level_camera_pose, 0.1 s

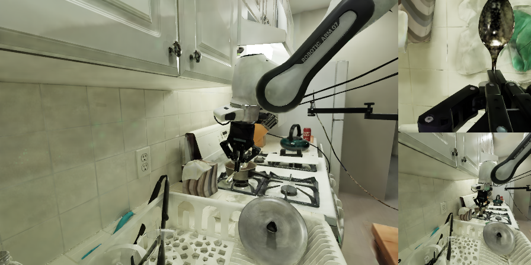R 122 221 609, -5 98 19, 88 13 -46, 6. Camera 401, 0 17 99, 100 2 0
R530555402495598519588513454006

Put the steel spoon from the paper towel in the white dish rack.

R530553391495598518586514450000
